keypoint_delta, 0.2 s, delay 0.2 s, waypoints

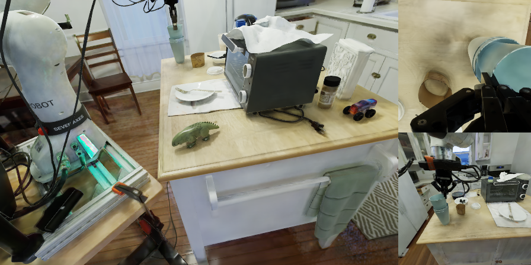R -153 193 1190, -3 99 14, -19 -15 97, 2. Camera 396, -7 62 78, 99 11 0

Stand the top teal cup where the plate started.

R499404498501499504503501496
